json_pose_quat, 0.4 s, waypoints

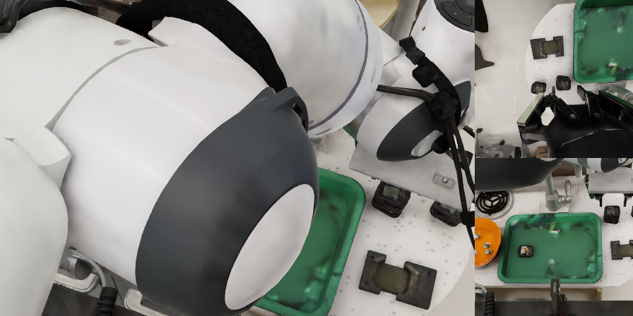R 645 -236 75, -1 0 -100, 1 100 0, 58. Camera 153 -209 954, 44 18 -88, 38 -93 0
{"arm": {"position": [0.645, -0.236, 0.075], "rotation": [0.004, -0.006, -1.000, 0.002], "gripper": 0.058}}

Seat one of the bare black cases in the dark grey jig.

{"arm": {"position": [0.649, -0.238, 0.052], "rotation": [0.000, -0.005, -1.000, -0.003]}}
